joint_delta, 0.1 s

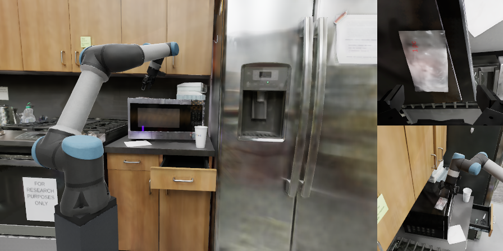R joints -176 -61 42 -72 -63 78, 660 293 380, -2 45 -89, -96 -26 -11, 83. Camera -367 -577 300, 88 45 -13, 46 -89 3

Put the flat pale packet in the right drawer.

R515555421519499517499
